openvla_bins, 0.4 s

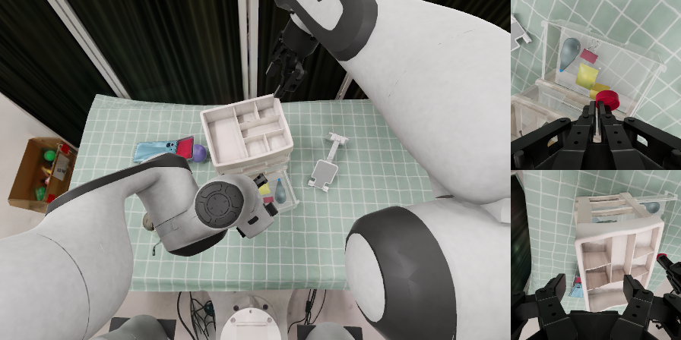R 48 -212 660, -38 50 78, 22 86 -45, 65. L -19 55 724, 10 1 99, -80 59 8, 3. Camera 848, 1 -38 -93

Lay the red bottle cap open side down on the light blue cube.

144 147 111 89 110 166 194 131 115 93 118 168 85 0
